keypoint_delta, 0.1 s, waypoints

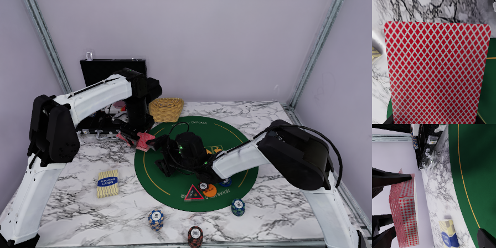R -108 558 493, -81 30 50, 26 95 -16, 88. L -162 539 536, -6 100 1, 45 1 89, 62. Camera 637, 1 65 76, 100 -1 0

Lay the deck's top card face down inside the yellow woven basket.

R505499505507532489485458504 L480499511507499494502500508
